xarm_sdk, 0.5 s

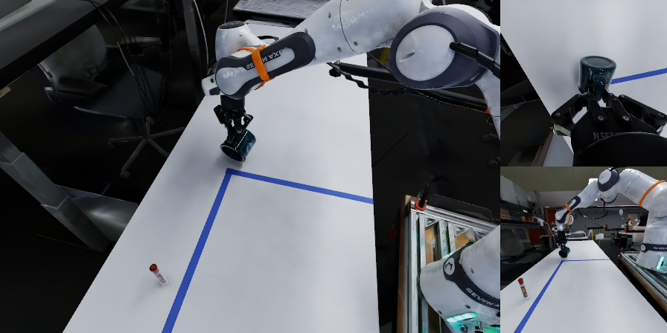R 675 -262 143, 0 8 -100, -99 12 1, 26. Camera 381 341 774, 23 -59 -77, -93 -36 0
arm.set_servo_cartesian([675.3, -262.5, 143.3, 179.2, 4.5, -97.1])
arm.set_gripper_position(247)

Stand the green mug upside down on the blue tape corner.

arm.set_servo_cartesian([676.2, -260.0, 126.7, 179.2, -1.7, -97.0])
arm.set_gripper_position(5)
